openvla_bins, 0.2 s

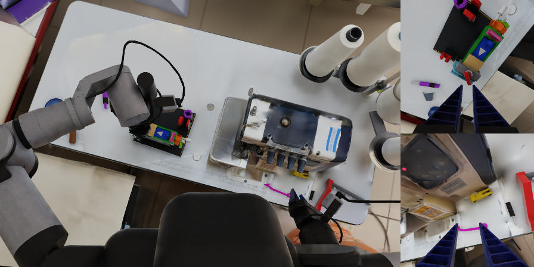R 297 184 1053, -1 -55 84, 77 53 36, 37. L -173 -32 1007, 1 17 98, 25 95 -17, 19. Camera 1159, 0 -18 -98

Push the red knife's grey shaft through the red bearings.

161 142 140 110 163 119 93 128 128 128 128 128 128 49
